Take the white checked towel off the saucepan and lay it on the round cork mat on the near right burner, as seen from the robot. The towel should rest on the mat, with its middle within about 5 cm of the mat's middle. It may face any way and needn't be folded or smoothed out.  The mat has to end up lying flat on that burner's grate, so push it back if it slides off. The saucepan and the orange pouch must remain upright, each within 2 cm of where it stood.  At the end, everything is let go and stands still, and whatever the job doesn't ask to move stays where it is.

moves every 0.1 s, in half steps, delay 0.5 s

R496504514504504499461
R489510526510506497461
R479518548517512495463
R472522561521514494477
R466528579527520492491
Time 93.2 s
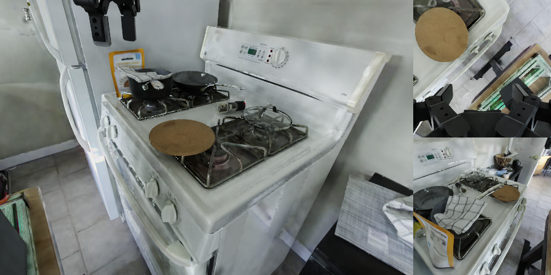C532 R464514340496600497491497400085

R460532589529522493500
R458536596533524492500
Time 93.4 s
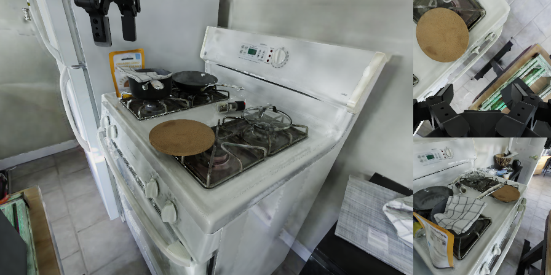C532 R464514341496600499490498401076

R456536597533524492500
R458538596533524490500
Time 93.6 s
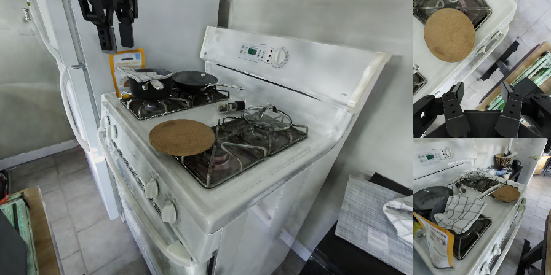C532 R463516346498600504486504401050

R459538598533524490500
R463542599533524492500
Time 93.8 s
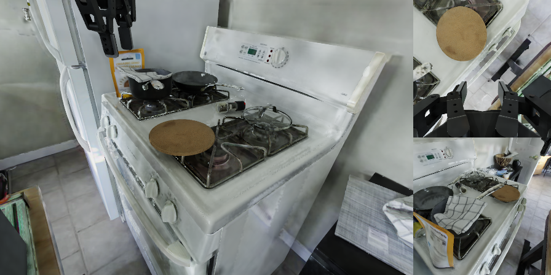C532 R460518353502599513480513403046

R467544598533524492500
R471548597533524492500
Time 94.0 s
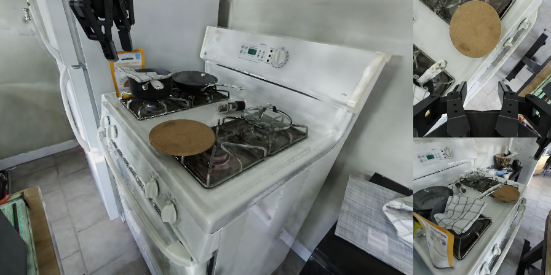C532 R456521362506597523473524407046

R471548597533524492500
R475552596533524492500
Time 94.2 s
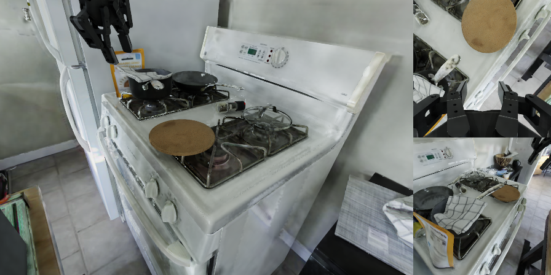C532 R453524371511594533467535412046

R479554594531526493500
R484554586529524493500
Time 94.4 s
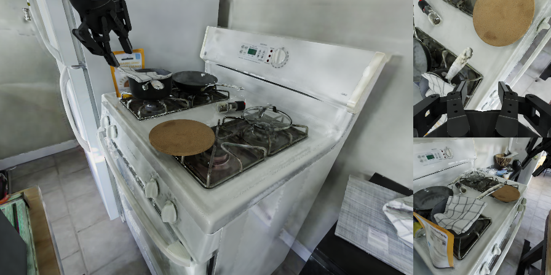C532 R450527380518589542462545419046

R489552581527522494500
R493546565520516496500
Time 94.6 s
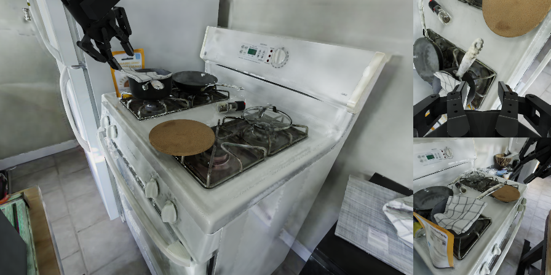C532 R448531390524583550458555428046

R494542556514512498500
R497530539506506498500
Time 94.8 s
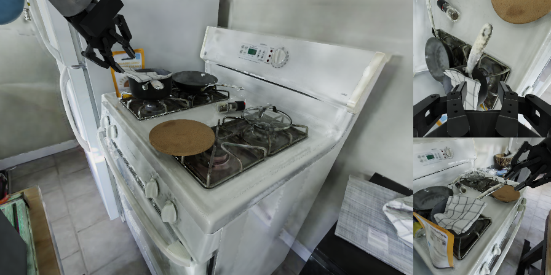C532 R446535399531577556455564438046

R499524530
R500514513
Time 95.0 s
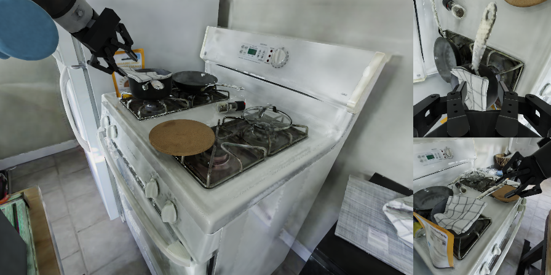C532 R445539407537570561452571448046

R499508504
R498504499
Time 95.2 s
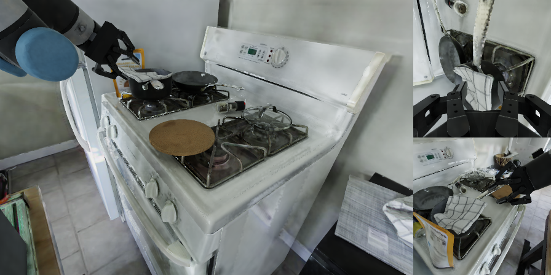C532 R445543413541565563451575456046

R498504499
R498504499
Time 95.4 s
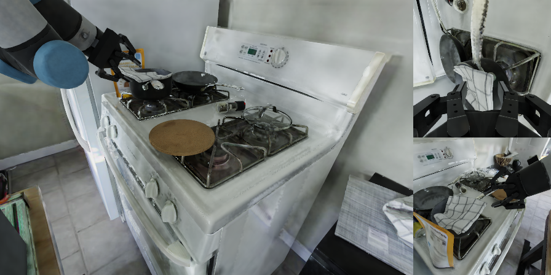C532 R445545417543564564450576458046

hold
hold
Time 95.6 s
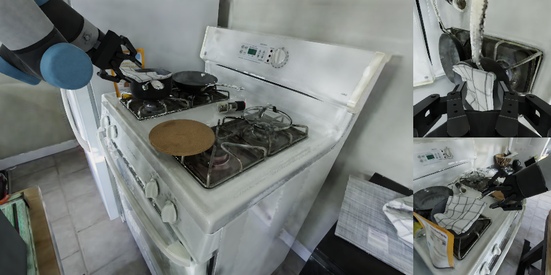C532 R445546418543564564450576458046

hold
R501516504
R503528510
R509536516
R513530521
R515524523
R513518521
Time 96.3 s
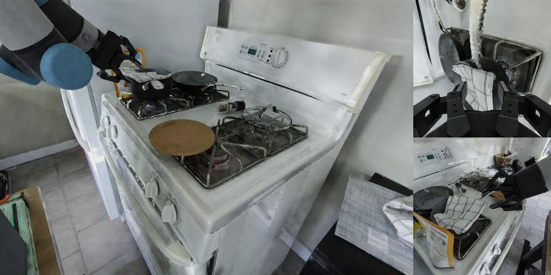C532 R444546418543564564450576458046

R508510514
R504502507
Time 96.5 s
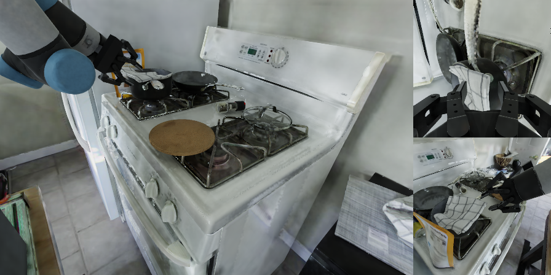C532 R445549419543564564450576458046

hold
hold
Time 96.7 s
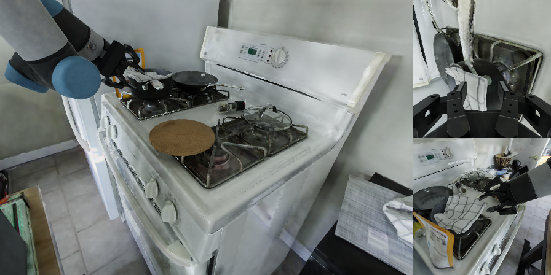C532 R446552421543564564450575457046

R501496502502500499460
R501496502502500499460
